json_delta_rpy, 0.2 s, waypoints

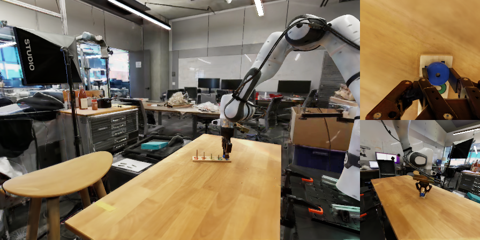R 527 -150 33, -1 1 -100, -50 86 1, 37. Camera 263 828 432, 49 -85 -20, -86 -50 1

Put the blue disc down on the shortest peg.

{"arm": {"position": {"x": 0.2, "y": 0.4, "z": -0.1}, "rotation": {"roll": -0.2, "pitch": 0.1, "yaw": -0.2}, "grip": 0.00}}
